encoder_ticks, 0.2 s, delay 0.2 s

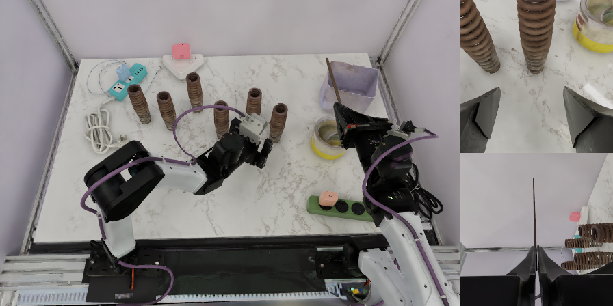R joints 5 39 30 8 1 90, 302 -236 300, 100 10 0, 0 0 -100, 3. L joints -51 104 47 42 -13 -3, 333 -55 101, 76 -59 -27, -61 -79 0, 76. Camera -184 15 936, 49 1 -87, 2 -100 -1
2108,2488,2384,2142,2057,3074,3,1463,3236,2583,2524,1897,2010,76

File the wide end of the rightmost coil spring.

2108,2488,2384,2141,2058,3074,0,1459,3232,2602,2529,1885,2019,76
